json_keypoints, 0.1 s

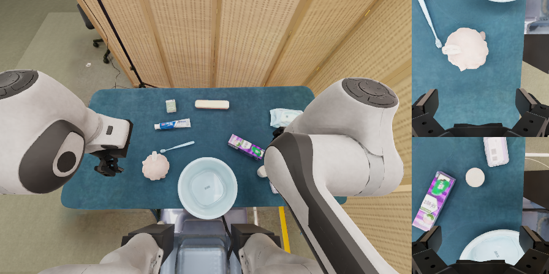R 326 -248 295, -3 1 -100, -100 1 3, 85. L 332 245 309, -2 1 -100, -100 2 2, 85. Camera 189 -21 803, 39 0 -92, 0 -100 0
{"right": {"points": [330.1, -249.3, 414.8, 378.8, -248.8, 293.3, 273.9, -247.5, 296.5]}, "left": {"points": [334.4, 244.4, 428.7, 279.4, 246.1, 309.9, 384.3, 244.2, 307.6]}}

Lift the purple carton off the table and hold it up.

{"right": {"points": [332.0, -248.4, 412.5, 376.2, -246.0, 291.1, 280.2, -248.7, 294.1]}}
